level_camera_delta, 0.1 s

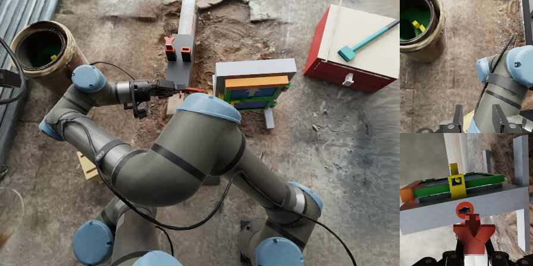R -93 671 359, 97 20 15, -21 97 13, 23. L -430 396 234, 3 94 33, 100 0 -7, 35. Camera 831, -4 96 27, 100 4 0

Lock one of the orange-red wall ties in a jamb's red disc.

R516502498484491488477 L500500500500500500501
